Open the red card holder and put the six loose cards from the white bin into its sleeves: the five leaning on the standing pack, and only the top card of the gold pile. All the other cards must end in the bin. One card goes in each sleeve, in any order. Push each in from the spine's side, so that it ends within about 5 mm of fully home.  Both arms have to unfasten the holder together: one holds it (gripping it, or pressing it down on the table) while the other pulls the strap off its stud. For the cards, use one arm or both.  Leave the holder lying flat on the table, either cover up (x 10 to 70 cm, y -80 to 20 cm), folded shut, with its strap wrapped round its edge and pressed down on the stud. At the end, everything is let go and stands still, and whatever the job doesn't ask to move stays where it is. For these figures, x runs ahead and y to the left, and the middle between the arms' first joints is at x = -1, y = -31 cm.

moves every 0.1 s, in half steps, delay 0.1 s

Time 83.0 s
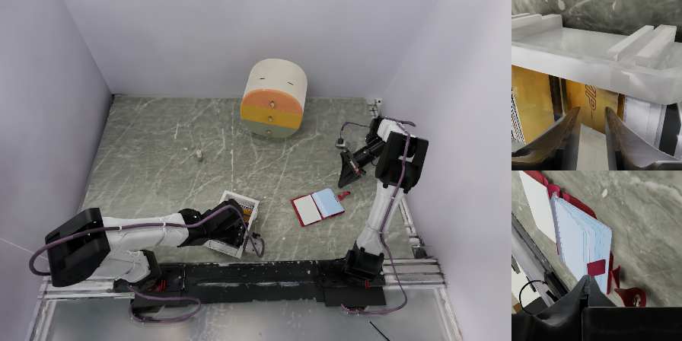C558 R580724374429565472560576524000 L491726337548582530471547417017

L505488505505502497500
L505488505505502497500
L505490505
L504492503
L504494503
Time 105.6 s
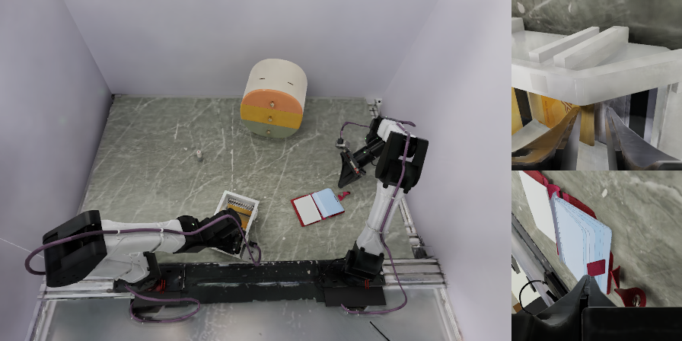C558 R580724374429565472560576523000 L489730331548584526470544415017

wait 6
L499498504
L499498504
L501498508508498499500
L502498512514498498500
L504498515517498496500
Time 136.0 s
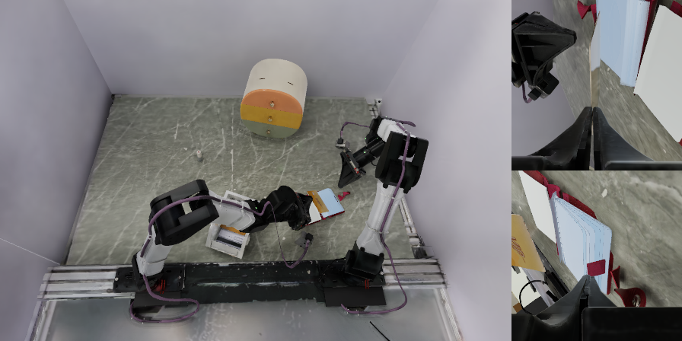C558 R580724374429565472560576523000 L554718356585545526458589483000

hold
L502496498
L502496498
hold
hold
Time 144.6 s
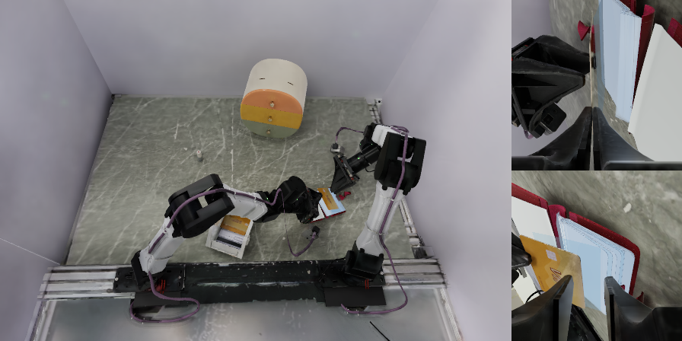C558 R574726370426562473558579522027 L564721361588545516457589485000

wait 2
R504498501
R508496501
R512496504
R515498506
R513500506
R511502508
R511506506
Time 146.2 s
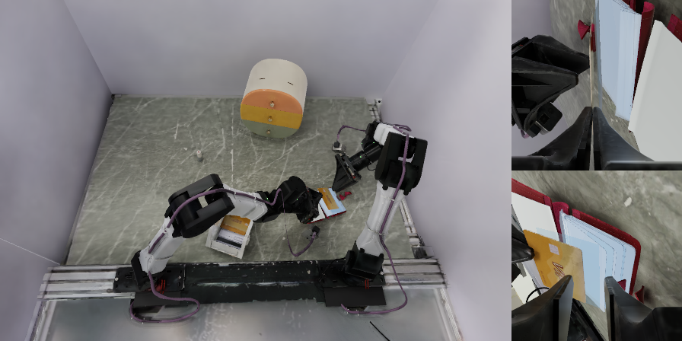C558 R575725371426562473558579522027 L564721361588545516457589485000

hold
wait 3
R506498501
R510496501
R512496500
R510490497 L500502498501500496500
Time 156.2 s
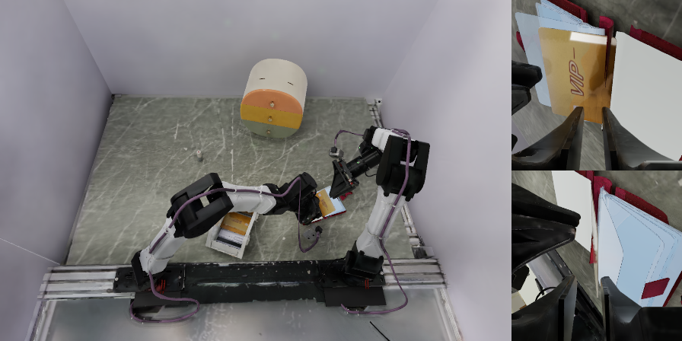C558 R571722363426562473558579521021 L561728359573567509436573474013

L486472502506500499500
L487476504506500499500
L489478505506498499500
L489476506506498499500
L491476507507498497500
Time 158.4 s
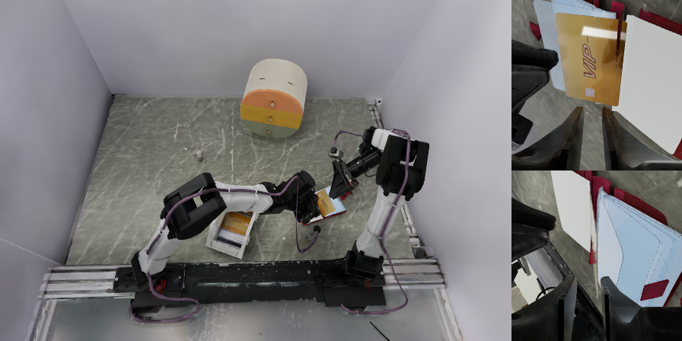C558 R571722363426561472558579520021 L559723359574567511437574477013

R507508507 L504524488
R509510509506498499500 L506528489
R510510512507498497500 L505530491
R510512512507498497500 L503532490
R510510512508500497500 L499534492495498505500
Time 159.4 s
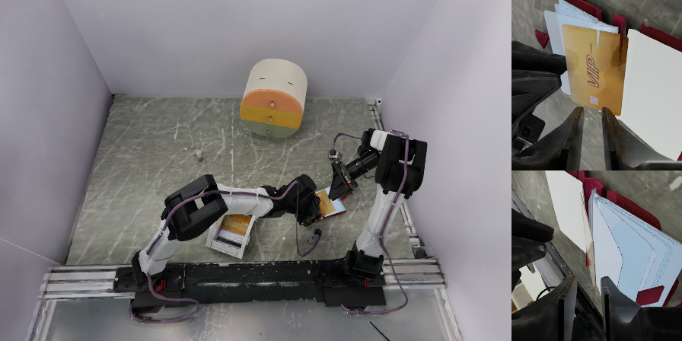C558 R571724363426560471557580518021 L561725357575566512437575479013

R509504509508498497500 L496522497495498503500
R507504507507498497500 L498508498
R504502503
L502496500
L502496500
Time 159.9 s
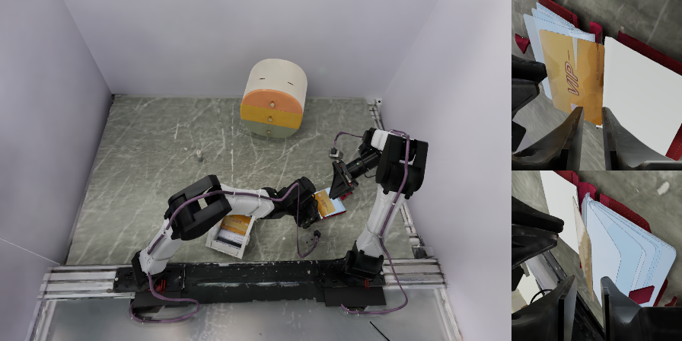C558 R571725364426561473558579521021 L560728357573567511436573476013

L502496500
L502496500
L502496500
hold
hold
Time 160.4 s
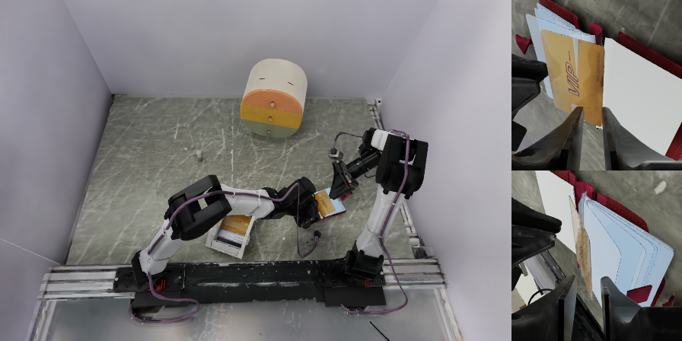C558 R572725364426562473558579521021 L560728356573567511436573476013

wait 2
L504504501
L508510501
L514510502
L516512504
L519504507
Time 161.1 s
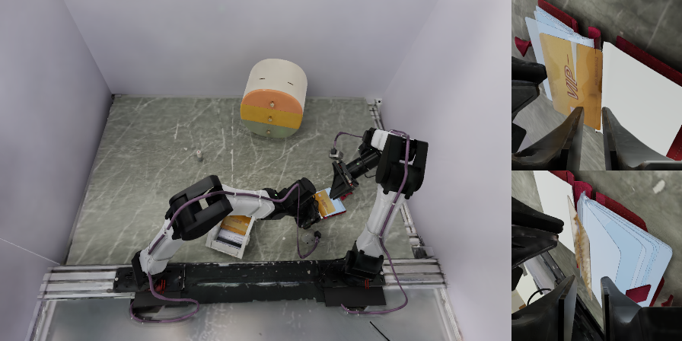C558 R572725364427562472558578521021 L561730356573567511436573476013

L523490511
L524482514
L522482513
L519490511
L517496509
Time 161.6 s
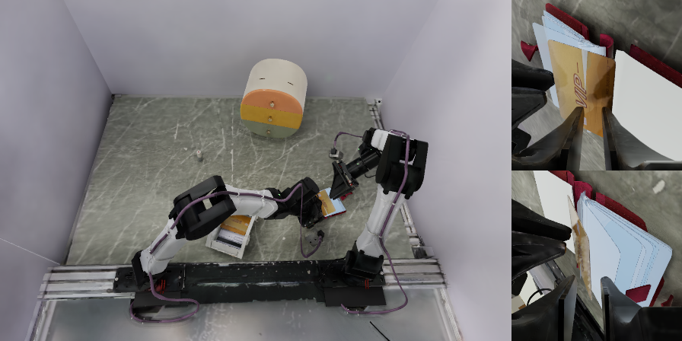C558 R572725364427562473558578522021 L564729357574566511437575477013

L513498506
L513498506
L509498505
L505500505
hold
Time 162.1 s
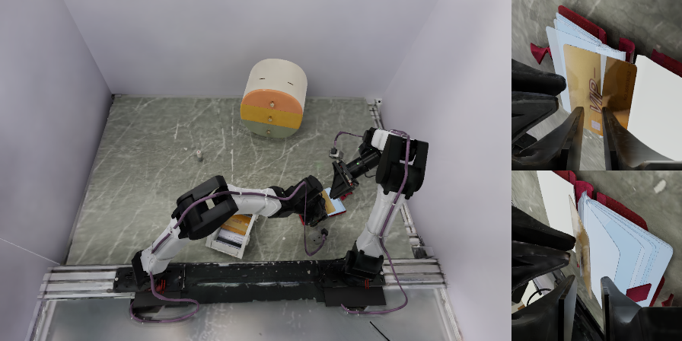C558 R572725364427562473558578522021 L566728358575566511438575477013

L500504502
hold
hold
hold
hold
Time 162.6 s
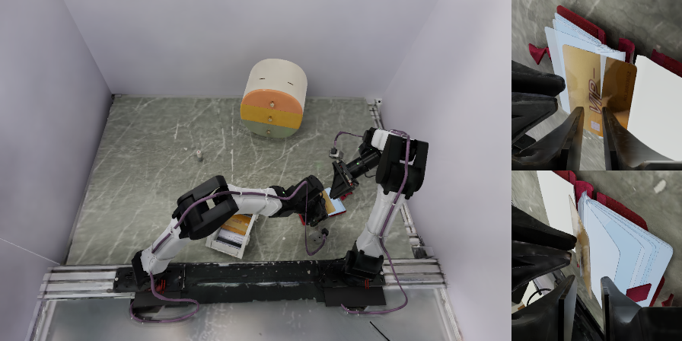C558 R572725364427562473558578522021 L567728358574567511437574477013

hold
hold
hold
hold
hold
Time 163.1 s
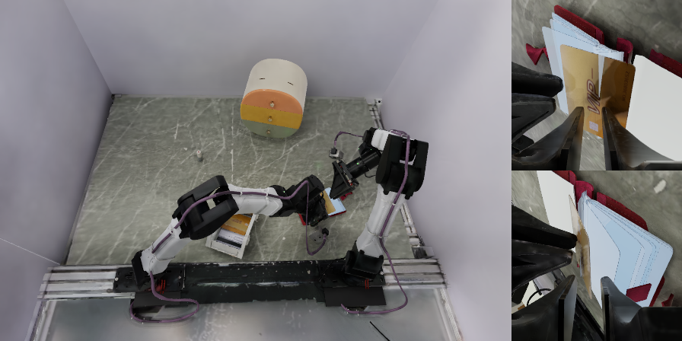C558 R572725364427562473558578522021 L566728358573567511436573476013

hold
L494496499
L484494498
L477498495
L473500492
L471498488
L469502488
L473500490
L479496493
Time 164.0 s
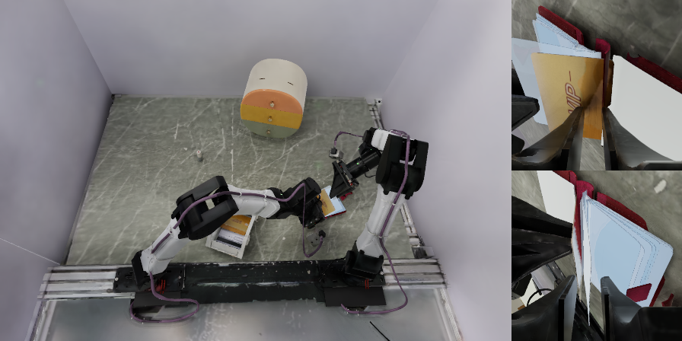C558 R572725364427562473558578522021 L564731357573568511436573476013

L485496494
L489492494
L489492494
L488490496
L488490496
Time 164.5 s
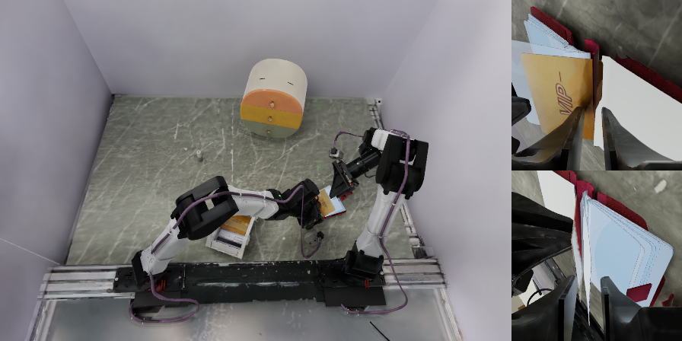C558 R572725364427562473558578522021 L563732357573568511436573476013

L489490494
L489490494
L491490495
L493490495
L496490497
L500490500
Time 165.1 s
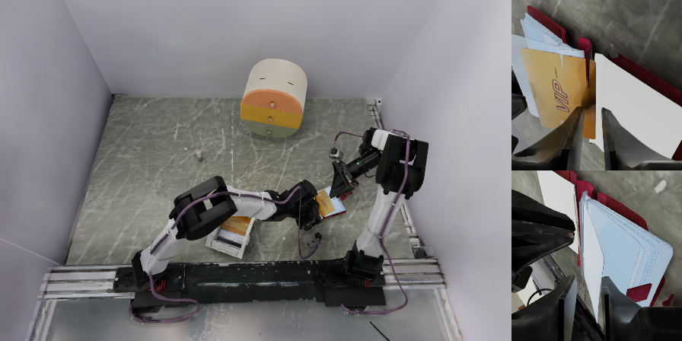C558 R572725364427562473558578522021 L562732356573567511436573476013

L500490500
L502490500
L502492500
L502494500
hold
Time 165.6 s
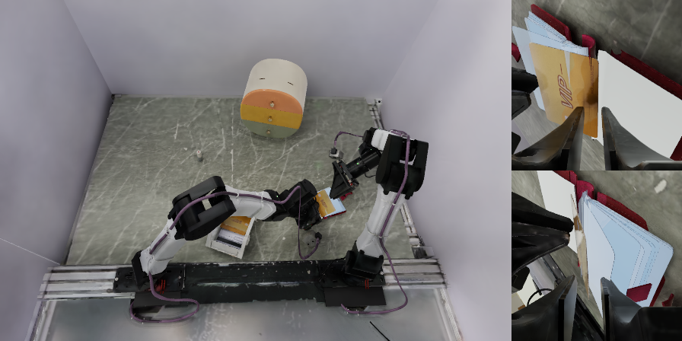C558 R572725364427562473558578522021 L562731356573567511436573477013

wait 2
L506500503
L509498505
L513498508
L517494509
L521492511
L522494513
L523500511
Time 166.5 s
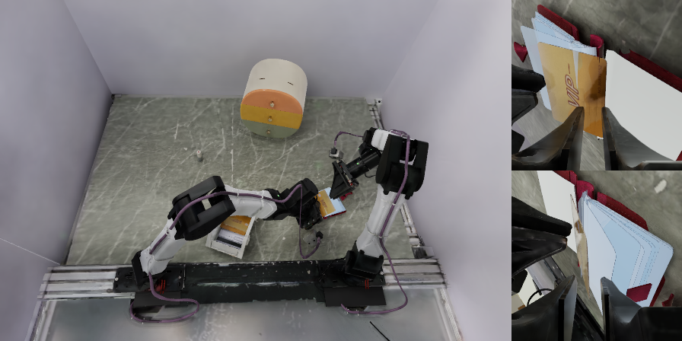C558 R572725364427562473558578522021 L563729356574567511437574477013

L521506511
L521512509
L519518509
L513526506
L509532505497500506500
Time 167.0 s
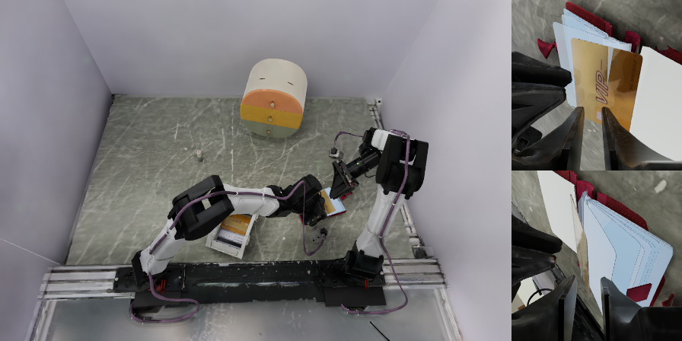C558 R572725364427562473558578522021 L565724358575565511438575478013

L506540503497500508500
L506540503497500506500
L508538503
L508536503
L508534503
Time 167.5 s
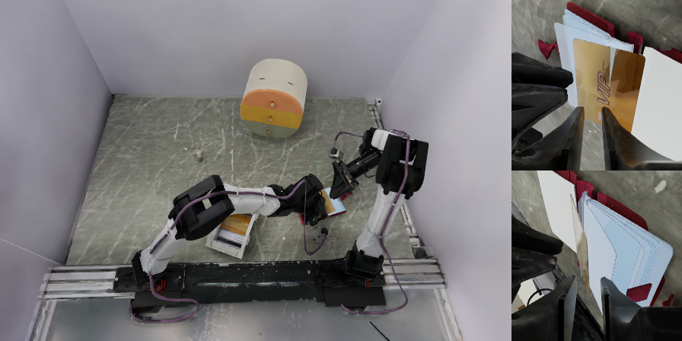C558 R572725364427562473558578522021 L566727358574566511437574477013

L506518503
L506502503
hold
hold
hold
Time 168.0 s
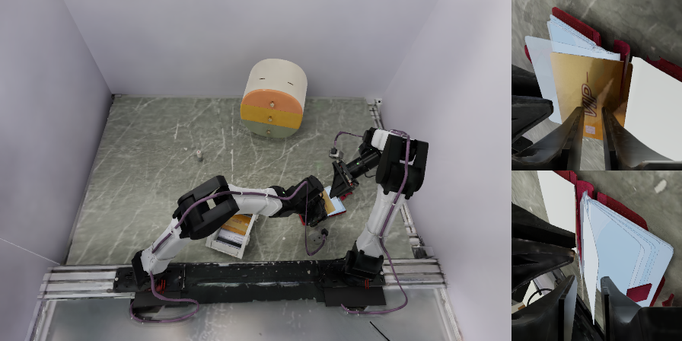C558 R572725364427562473558578522021 L566729358573567511436574477013

L494500497
L489496494
R502504500 L483498493
R502506500 L475500490
R502506500 L475500490
R502506500 L471502488
R500506500 L467502487
R502506500 L467502487
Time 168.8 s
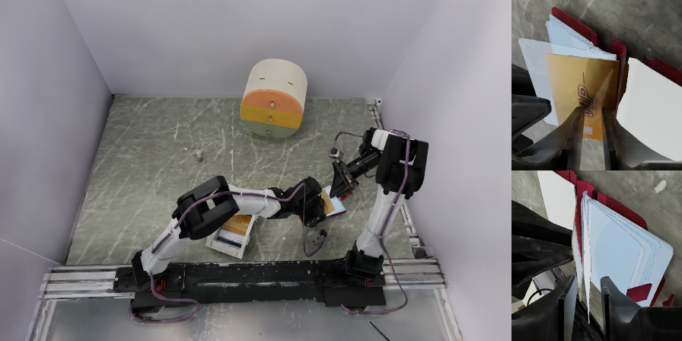C558 R572725364427562473558578522021 L566729358575565511438575478013

R502506500 L469506490
R500506500 L475506492
R500506500 L479504493
R502506500 L479504493
R500506500 L479502493
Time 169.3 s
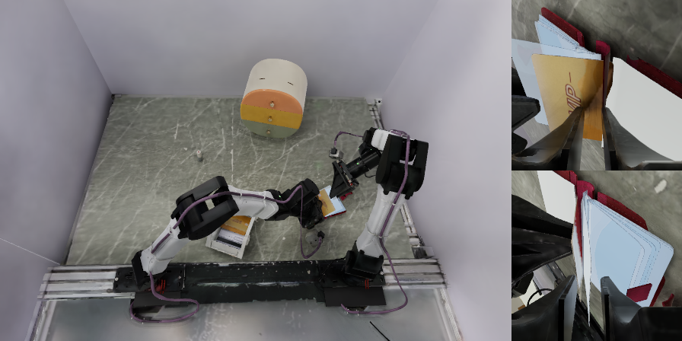C558 R572725364427562473558578522021 L564731357575565511438575478013

R500506500 L477504493
R500506500 L477504493
R500506500 L481502493
R500504500 L488494498
R500504498 L490492499
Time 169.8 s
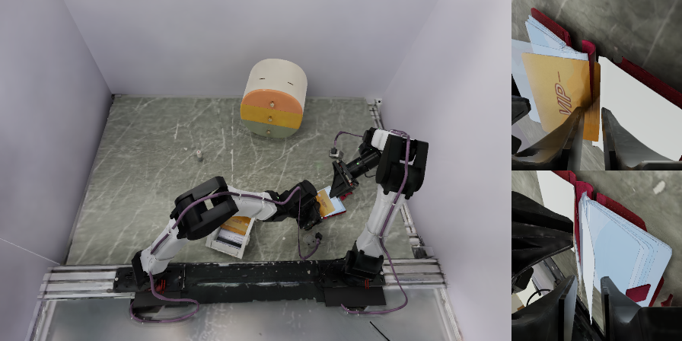C558 R572725364427562473558578522021 L562732356574566511437574478012

L494492499
L498494502
L500494502
L502494502
L504494503
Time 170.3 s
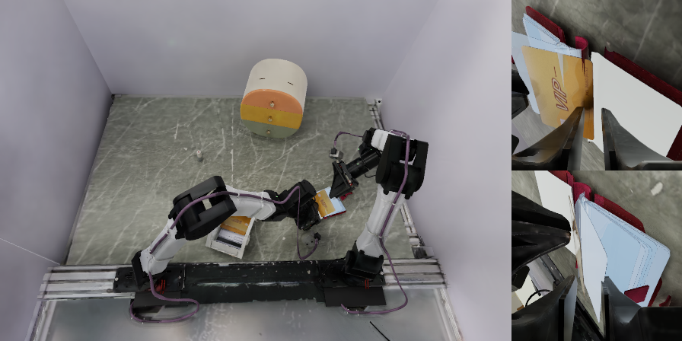C558 R572725364427562473558578522021 L561732356573568510436573477012

L504494503
L504494503
L504494503
L504494503
L504494503
L504494503
L506494503
L508494503
L510494501500500498507
L512494502500500500507
L514494502500500500506
L516496504
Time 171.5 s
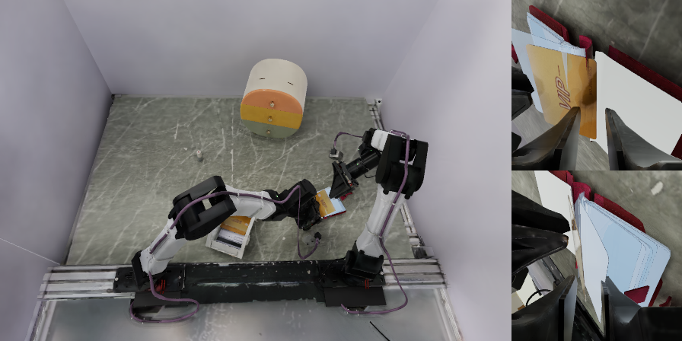C558 R572726364427562473558578522021 L561731356573568510436573476019

L520494505
L521496505
L521500505
L520508503
L518512503
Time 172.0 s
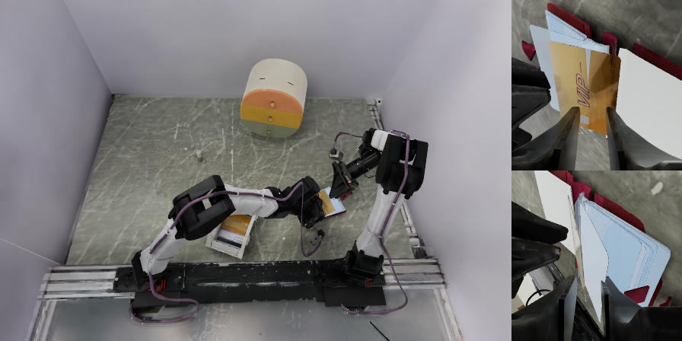C558 R572726364427562473558578522021 L564728357574567511437574477019

L518518503
L518522503
L518526503
L514532500
L508540497
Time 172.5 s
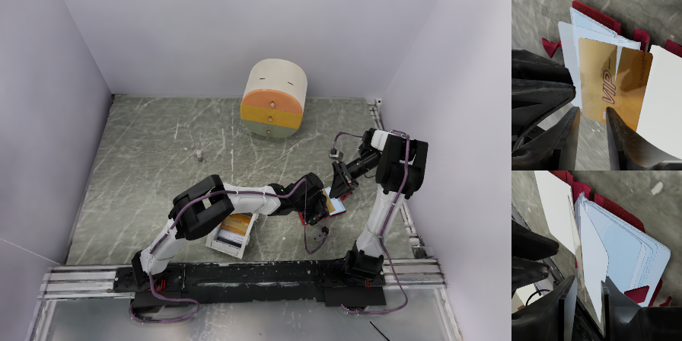C558 R572726364427562473558578522021 L566723359575565511438575477019

L505544495499500506500
L507542495
L507536497
L508516499
L506502503
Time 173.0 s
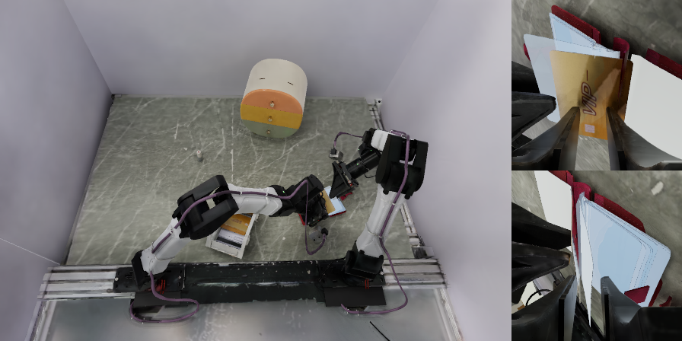C558 R572726364427562473558578522021 L566729358573567510436573476019

L504502501
hold
hold
hold
hold
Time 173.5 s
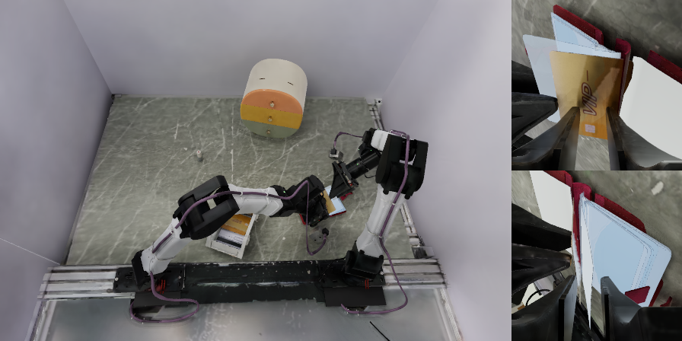C558 R572726364427562473558578522021 L567729359573567511436573477019

hold
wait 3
L490500497
L485498494
L477500491
L469500488
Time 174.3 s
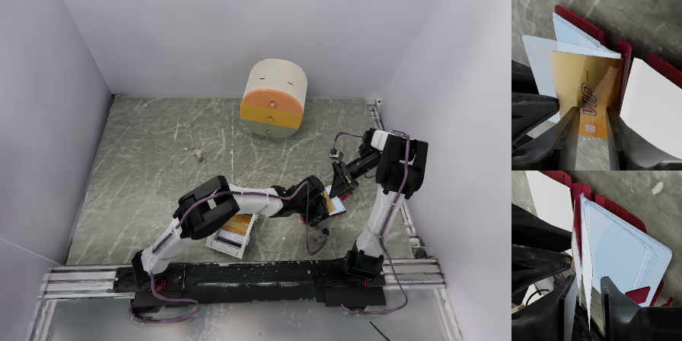C558 R572726364427562473558578522021 L567728359574566512437574477019

R502500502 L464502485
R502502502 L460502482
L462498482497502506500
R502504502500500500494 L469498488
R504504503500500500494 L475498488
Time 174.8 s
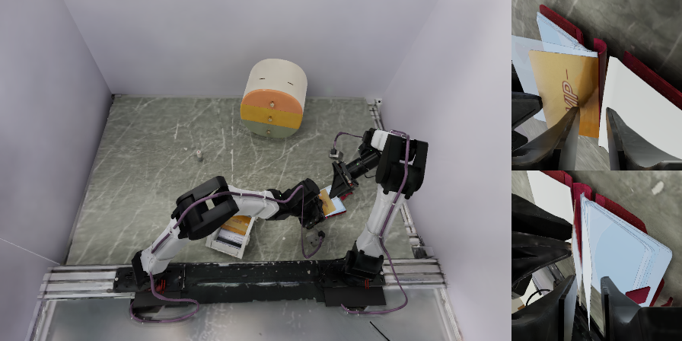C558 R572726364426562473558578522020 L564731358574566512438575477019

R504504503500500500495 L475502488
R506508503 L476502486
R507508505 L476500486497502506500
R507508505 L476500486497502506500
R507508505 L476500486497502506500
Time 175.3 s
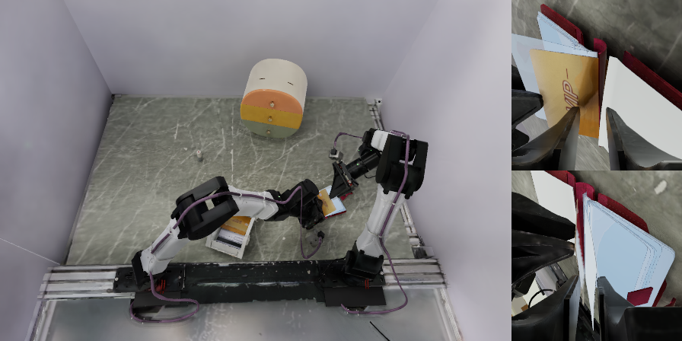C558 R571725364426561473557579520016 L564731358575565512438575478019

R507508505 L475500488497502506500
R507508505 L477500489497502506500
R505506507 L485496492497502506500
R503504508 L491496493
R503504508 L497496495
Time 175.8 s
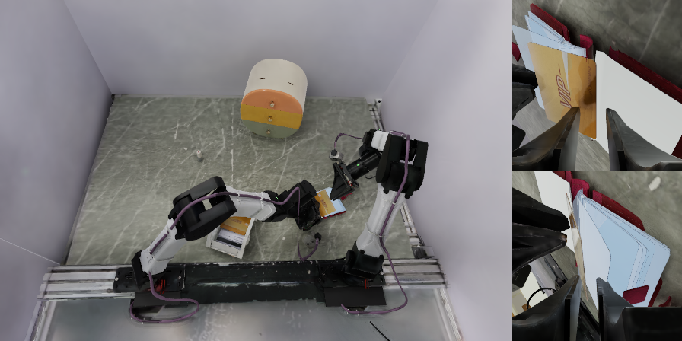C558 R572726363426561472558579520015 L561731356573567512436574478019

R501502506 L501496496
R499502504 L502496498
L504496499
L504496501
L504496501
L504496501
L504496499
L504496499
L504496499
L506496501
L506498501
L510500503
L514500504
L518500505
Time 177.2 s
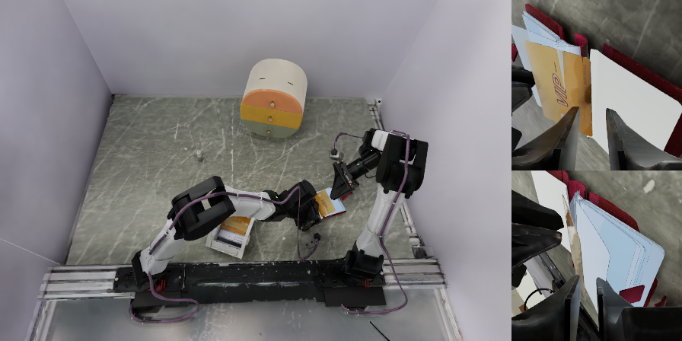C558 R572726364427562472558578521015 L561731356572568511435572477019

L521500507
L519502509
L515506510
R498498498 L510512512
R498496498 L510512512
